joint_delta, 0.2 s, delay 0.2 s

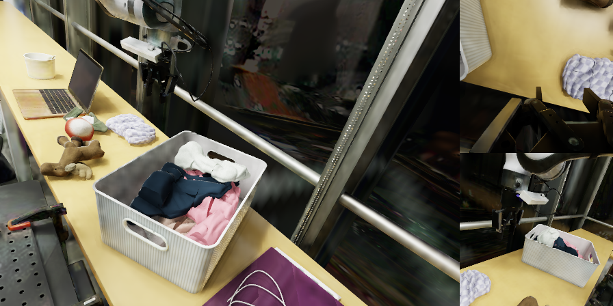R joints 27 51 4 -59 -2 110 8, 676 386 217, 0 3 -100, -37 93 3, 61. Camera 302 -410 540, 61 63 -48, 78 -59 22

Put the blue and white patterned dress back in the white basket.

R551555493585488507569499
